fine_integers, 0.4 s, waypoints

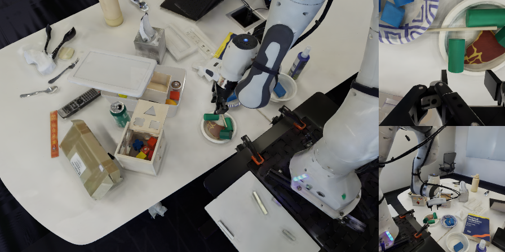R 402 47 110, 7 12 -99, -86 51 1, 52. Camera 60 470 978, 35 -30 -89, -63 -78 1
40163,4672,11029,-14903,26301,1093,5157

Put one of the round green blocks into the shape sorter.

41038,5377,3353,-14596,26510,1033,5176
